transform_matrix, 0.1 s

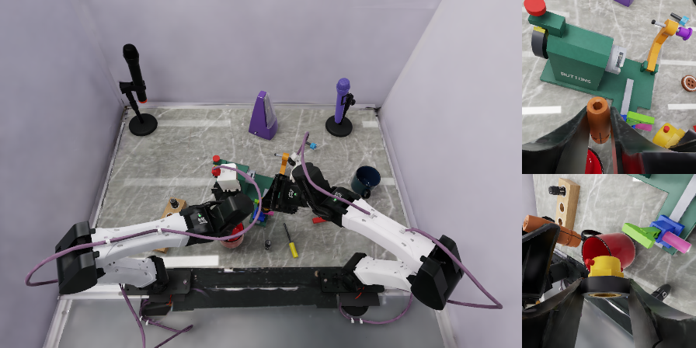R 196 -36 187, 41 65 -64, 11 -73 -67, 46. L 230 60 199, 91 -11 -40, -3 -98 19, 22. Camera -165 17 978, 51 -4 -86, -2 -100 3
right matrix: 0.906 0.113 0.408 0.196 -0.200 -0.735 0.648 -0.036 0.373 -0.669 -0.643 0.187; gripper: 0.046
left matrix: 0.414 -0.035 0.910 0.230 0.160 -0.981 -0.110 0.060 0.896 0.191 -0.400 0.199; gripper: 0.022

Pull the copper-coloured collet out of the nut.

right matrix: 0.930 -0.158 0.333 0.183 -0.324 -0.782 0.532 -0.039 0.176 -0.603 -0.778 0.173; gripper: 0.000
left matrix: 0.290 -0.178 0.940 0.194 -0.005 -0.983 -0.185 0.069 0.957 0.049 -0.286 0.189; gripper: 0.000
